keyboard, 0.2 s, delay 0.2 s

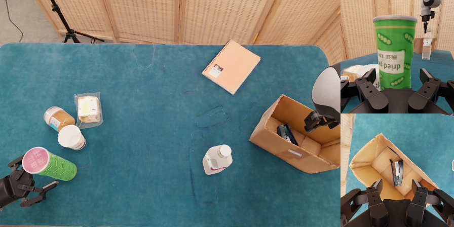R 409 613 214, 1 100 -8, -98 0 -18, 58. L -355 711 114, 87 5 50, 50 0 -87, 84. Camera 823, 0 93 38, 100 0 0

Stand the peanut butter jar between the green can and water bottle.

L> a24 r5 w6 k16 q3 l3
